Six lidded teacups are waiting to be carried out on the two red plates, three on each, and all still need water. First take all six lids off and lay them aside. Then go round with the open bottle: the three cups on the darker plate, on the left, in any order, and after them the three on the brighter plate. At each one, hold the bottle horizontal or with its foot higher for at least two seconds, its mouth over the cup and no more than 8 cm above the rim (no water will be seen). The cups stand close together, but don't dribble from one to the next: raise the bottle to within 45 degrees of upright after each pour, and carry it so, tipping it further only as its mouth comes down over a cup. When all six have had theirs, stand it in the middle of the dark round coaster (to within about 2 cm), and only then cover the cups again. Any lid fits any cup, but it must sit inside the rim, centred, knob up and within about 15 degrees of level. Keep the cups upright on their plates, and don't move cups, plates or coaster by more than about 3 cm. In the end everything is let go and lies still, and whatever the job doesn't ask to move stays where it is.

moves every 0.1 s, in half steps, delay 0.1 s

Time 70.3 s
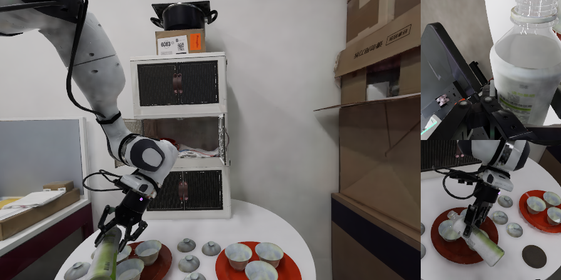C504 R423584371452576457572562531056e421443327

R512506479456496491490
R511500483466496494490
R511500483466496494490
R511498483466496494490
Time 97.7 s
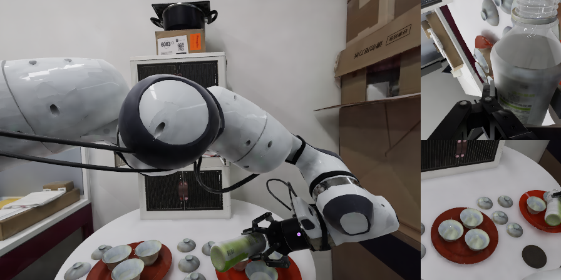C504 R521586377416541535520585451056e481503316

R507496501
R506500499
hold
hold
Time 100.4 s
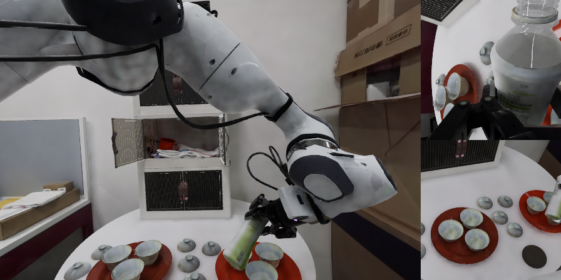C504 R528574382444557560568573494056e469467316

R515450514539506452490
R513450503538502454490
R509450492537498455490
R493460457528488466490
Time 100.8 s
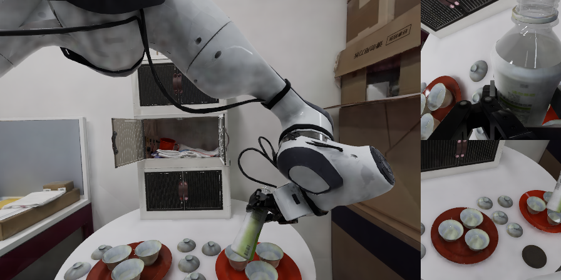C504 R531567384455556570582557507056e465460313

R479472428521480476490
R476480420517478485490
R464488409508472493490
R461494404504470498490
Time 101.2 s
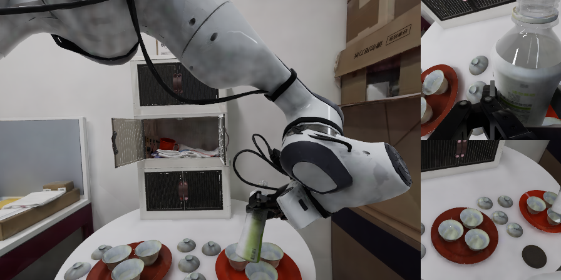C504 R529564377453554570586547521056e465457310

R458496407500468500490
R463508413489474507490
R467522422476480514490
R476532436467488520490
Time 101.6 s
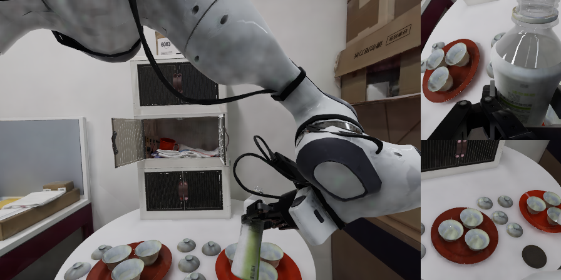C504 R523565364442554561580550533056e466457307

R482542451459494524490
R489546461455498526490
R492548468451500528490
R494546472451500528490
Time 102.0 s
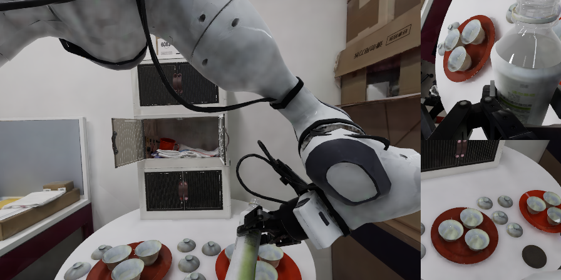C504 R518570356433557547572565525056e468460309

R498544473449500526490
R500542474449500526490
R501540476449500526490
R503538480451498528490
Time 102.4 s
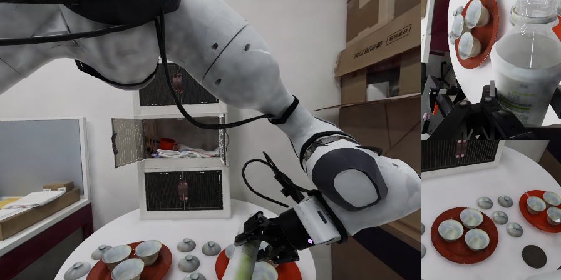C504 R516575353424556534562578508056e471467313

R505538481451498528490
R508538483449498526490
R511538486453498525490
R513530490464498517490
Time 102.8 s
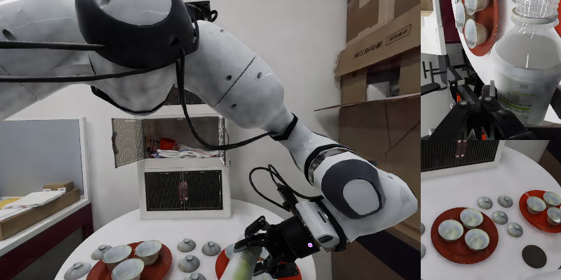C504 R514580351416551520549586488056e475478316

R513526493468498516490
R513522493471498515490
R515520494469500517490
R515522494471500515490
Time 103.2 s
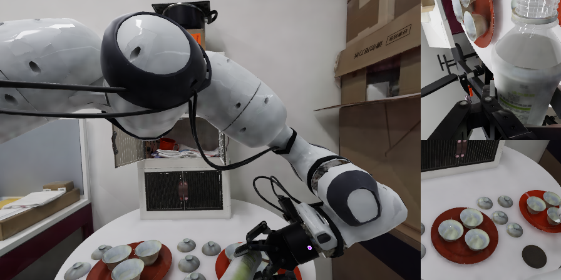C504 R514583351412545511541587473056e478488317

R518524493473500515490
R515520494483498509490
R514514495491498505490
R512508497
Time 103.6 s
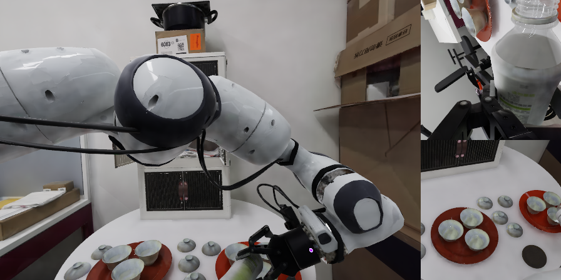C504 R514585350409540506535585462056e481499317

R511502499
R510498500
R508498499
R506500499
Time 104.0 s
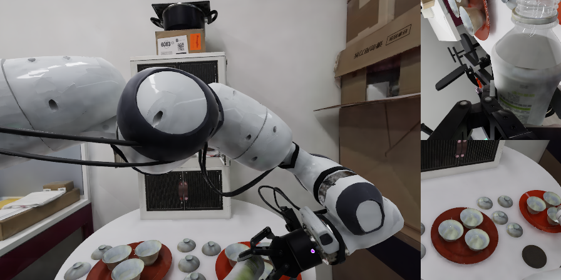C504 R515586350409540504535585461056e481502316

hold
hold
hold
hold
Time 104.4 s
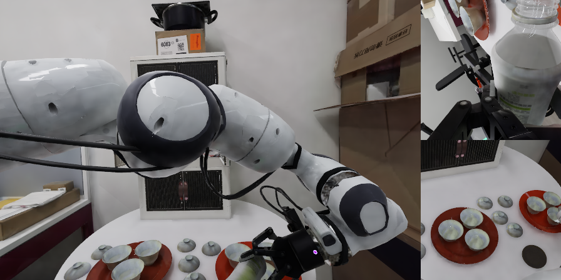C504 R516586350408540505535585461056e482503315

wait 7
R497494500508500496490
R497490500515500491490
R497482500528502484490
R497476500538502477490
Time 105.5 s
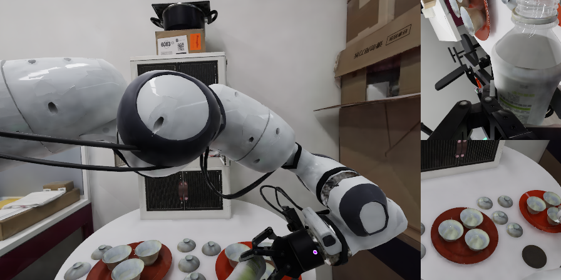C504 R516586350408540505535586462056e482503315

R494468501546502473490
R490462503549502469490
R488462506552502469490
R485462509552504469490
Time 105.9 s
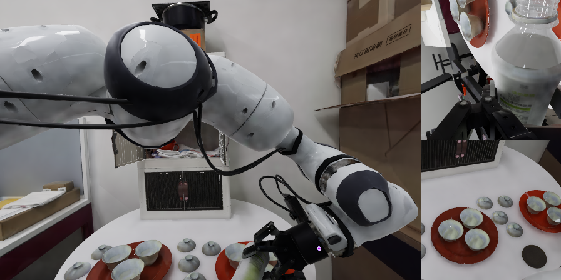C504 R518583350413548513545587478056e480491316

R486464512554504469490
R487464513553504468490
R491464515553504468490
R491464518553506468490
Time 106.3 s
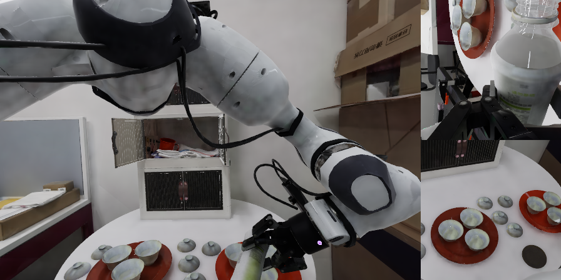C504 R519577352421555527557582502056e475475314

R496462522553506468490
R497460523553506468490
R502458527551506466490
R505456526551506466490
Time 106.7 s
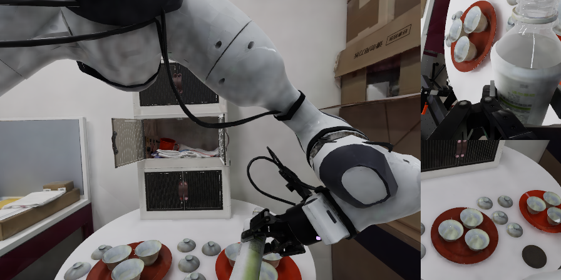C504 R520572356428557541568571521056e471466311

R503454522551504466490
R501456518553502468490
R480466503552494469490
R461476488548488471490
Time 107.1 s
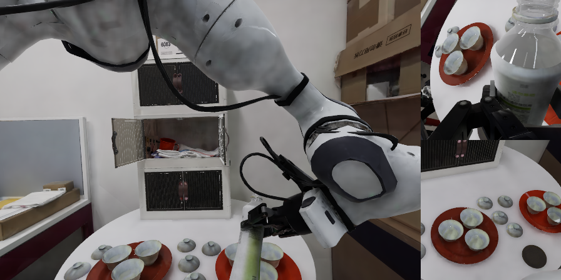C504 R521565360435554554575554538056e468460307

R437490474545482474490
R420498466543478477490
R434500471532484482490
R426500465529480485490
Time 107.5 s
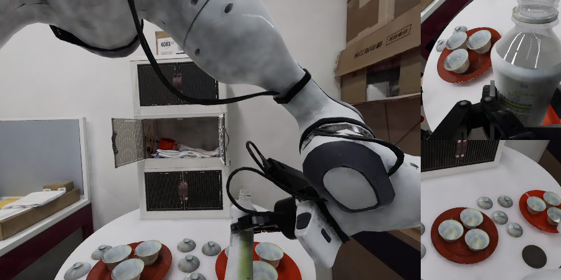C504 R514564357434548557575537556056e466456304

R419496460531476486490
R430494463525478487490
R422492460527478488490
R415492460530474490490
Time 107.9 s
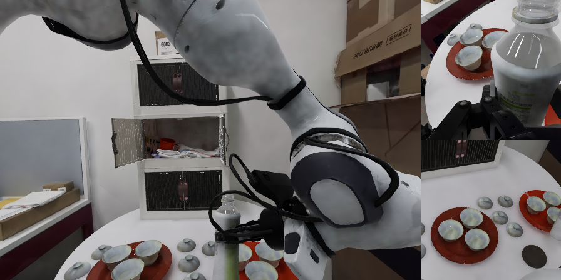C504 R504565354429544556569525568056e465454303

R424490464526478492490
R420498463526478492490
R415506462529476492490
R423506463526478492490
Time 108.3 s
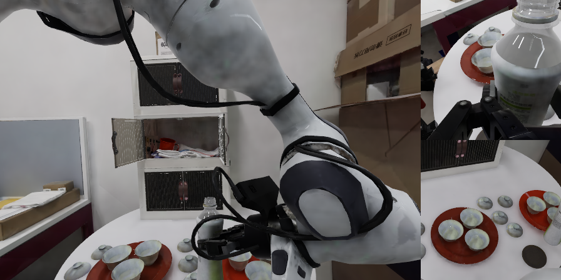C504 R494566350424539552560514579056e464453302

R438532470522482494490
R456548476516488495490
R467562480514492495490
R476568482511494496490
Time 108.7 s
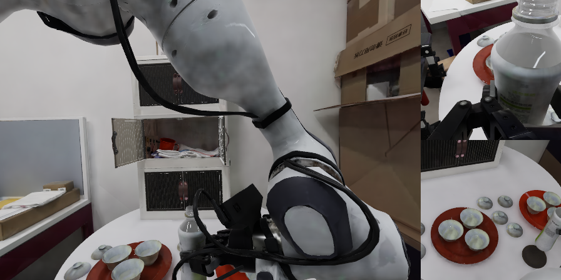C504 R485569347419534548553505585056e465453302

R487566485506496495490
R497560488505498494490
R506550492503500492490
R512544494502500491490
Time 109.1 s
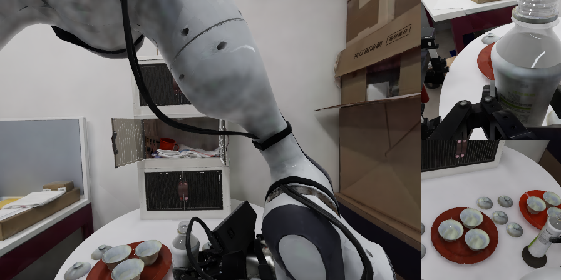C504 R481577346418531547551503586056e468458304

R514538495502500491490
R514532495501502493490
R511530496502502494490
R509530492502502494490
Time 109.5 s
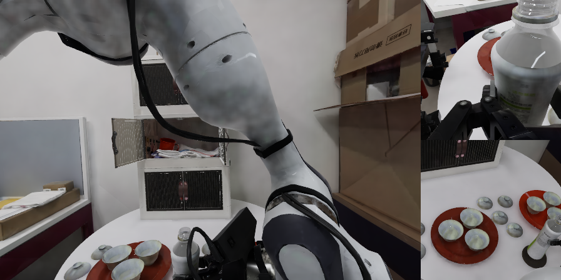C504 R481580346417532547550503587056e470460304

R507530491502502494490
R506528489501502493490
R506526492501502493490
R508520493502502491490
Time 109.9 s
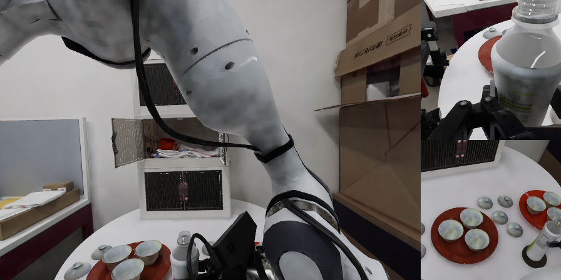C504 R481582345417531547550503587056e471461305

R508518493502502491490
R508516493502502491490
R508516493501502493490
R505512494
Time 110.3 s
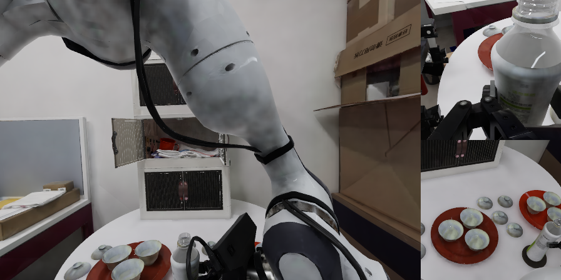C504 R481583345418533547550502587056e471461305

R501508496
R498506499
R496502499
R496500502
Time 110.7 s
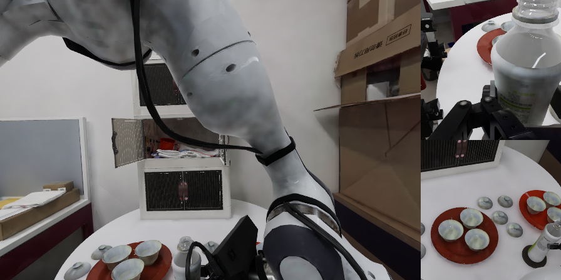C504 R482584344419534547550501586056e471462304

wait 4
R500502500
R500508500
R500512500
R500514500
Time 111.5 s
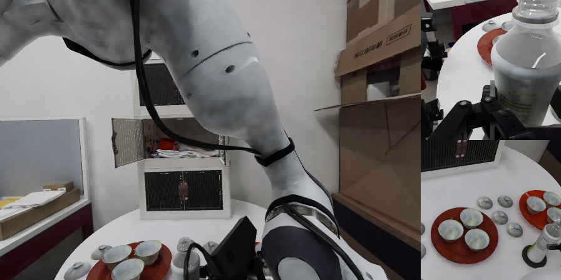C504 R482585344419534547550501586056e471462304

R502512501
R502508501
R502508501502502501532
R502508501502502501532
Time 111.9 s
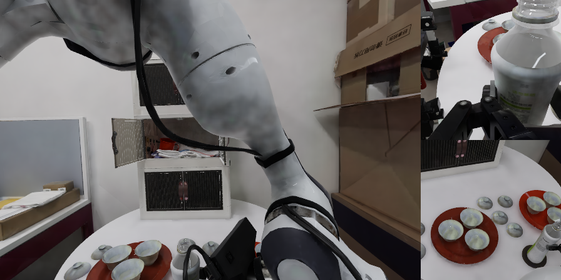C504 R482585344419534547550501586056e471462304

R502506501502500501532
R502506501502500501525
R503502502500500500516
R505500504500500500507
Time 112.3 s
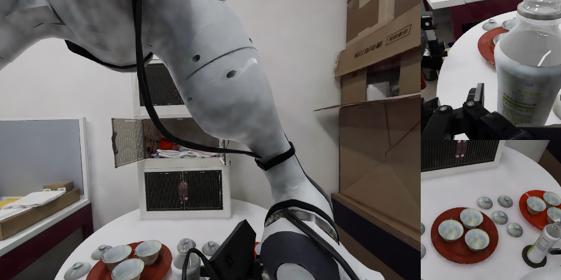C504 R481586344419534547551501586084e472462304

R525490491
R543482480
R564472466
R574464451
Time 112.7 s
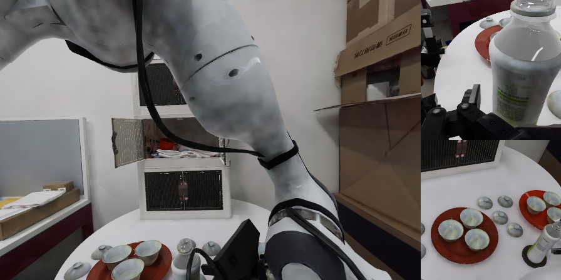C504 R485586344420535549552499586088e472463303

R578460442496496505500
R558470448495496506500
R559476480488490499500
R561482506485482491500
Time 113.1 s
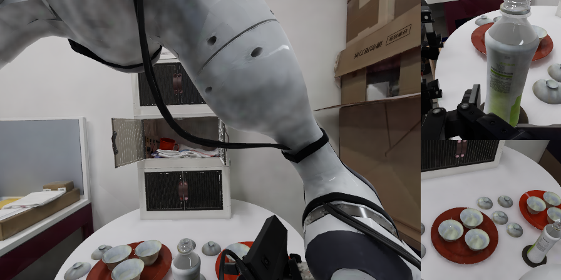C504 R496581338422536551553496584088e474464300

R549484518483480489500
R534490544478476483500
R518500562476472476500
R507506553476476479500
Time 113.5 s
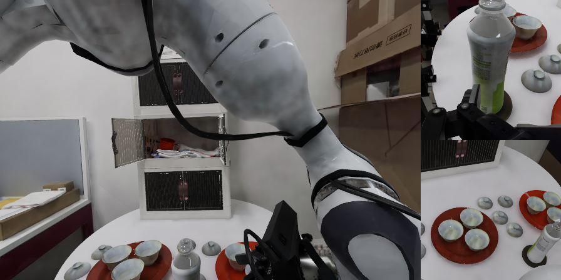C504 R504580342422544545548496588088e474464302

R495508562476476472500
R491506564474474465500
R480504568473474459500
R468498571474472455500
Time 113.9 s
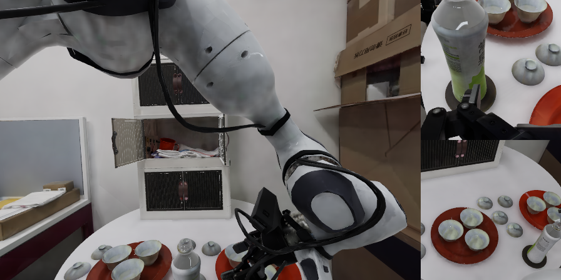C504 R506583354425559531536497593088e469463310

R453496570477472454500
R444496563478472453500
R437496555481474453460
R432496551484474452460
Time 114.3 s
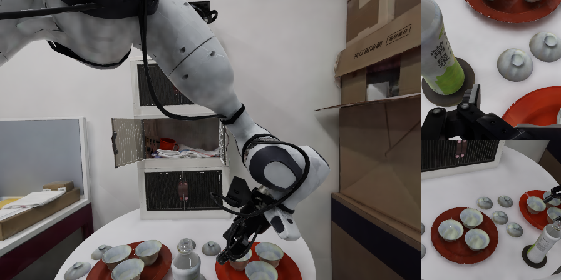C504 R502585368438577516522498598087e459457318

R429496549487474452460
R429496546488474450470
R429496546491474450479
R429494546494474450489
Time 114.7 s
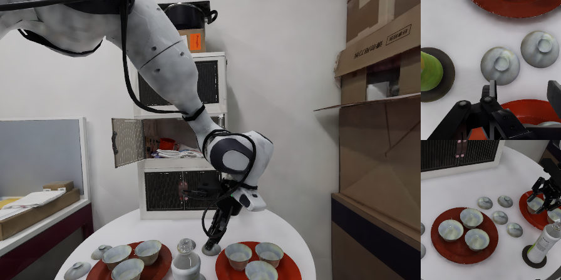C504 R494587380457590505508498600052e447450322

R431500547495474451500
R432504549498474450500
R449500526497482465500
R457518520499486469500
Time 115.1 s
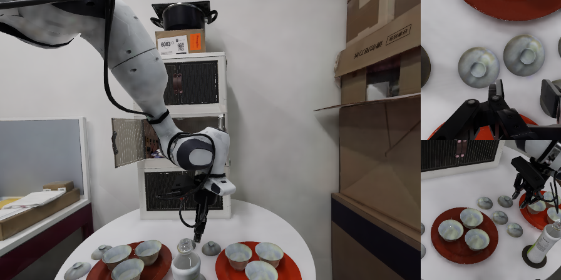C504 R486588390478597500495499600045e438447325

R467536517499486472500
R472546516500486470500
R476562512499490479500
R484568505498494486500
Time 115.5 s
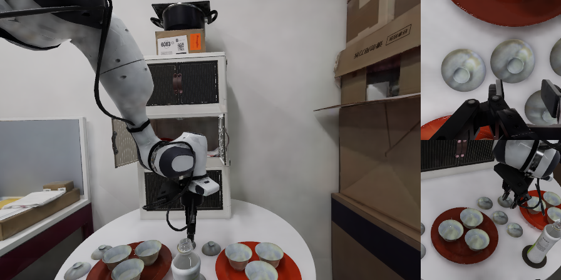C504 R479593396494600501487499599045e432447329

R494564498497496490500
R502556497498498493500
R501544498498498493500
R499532504
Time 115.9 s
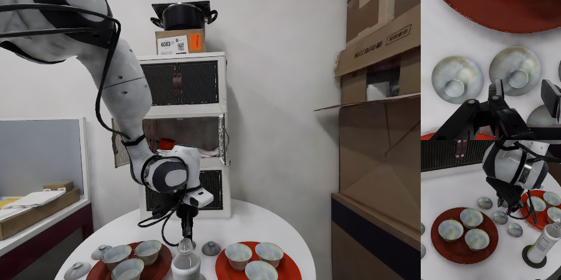C504 R478603396498600500485500599045e432452334

R499526507
R501522508
R502520507
R501520506
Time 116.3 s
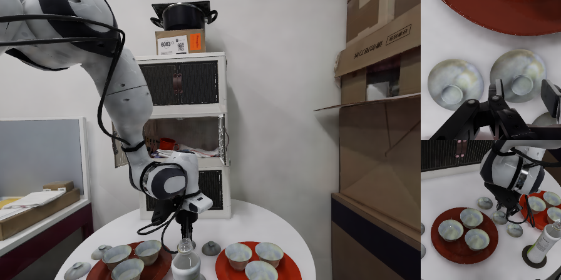C504 R478607396499600500484500599045e433454336

R501520506
R501518506
R501512506
R501508506
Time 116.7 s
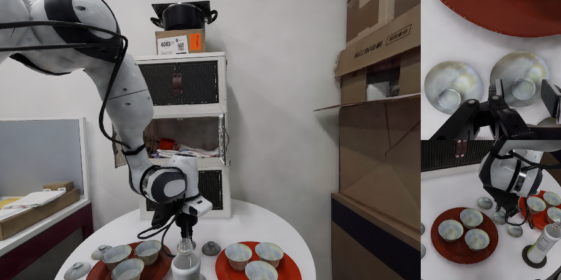C504 R478610396500600499484501599045e433456338

R501502506
R501500506
R502500504
R502500504
hold
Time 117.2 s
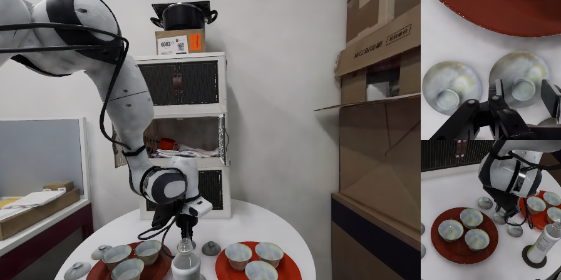C504 R478610396500600500483500599045e434457338

hold
hold
R498502499500500500460
R498502499500500500460
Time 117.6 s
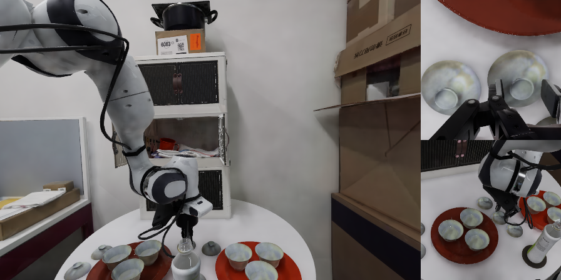C504 R478610396500600500484500599044e434457338

R498500499500500500460
R500500500500500500467
R500498500500500500474
R500498500500500500474
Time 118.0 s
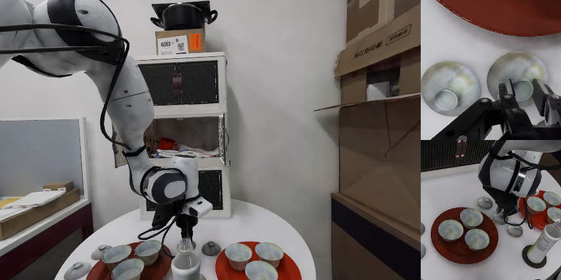C504 R478610396500600500484500599026e434457338

R500476500500500500474
R500452500
R505406496500498500490
R510366490499496502490
R529368469496486502490
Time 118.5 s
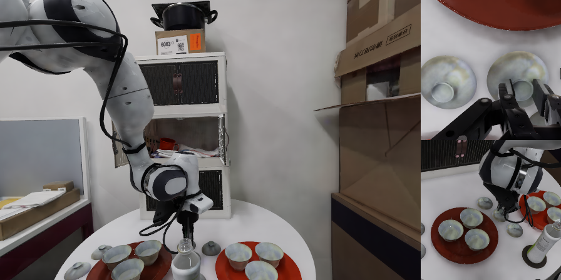C504 R479606398501600501484499599026e433455336

R542384452496478502490
R550410438494472501490
R561446428493466502490
R569470427493464502490
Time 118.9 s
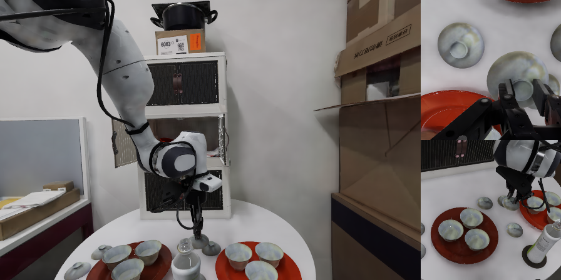C504 R488590396501600502477498597026e433447328

R572484429495462504490
R552488446495468504490
R553488455495468504490
R558488461496464502490
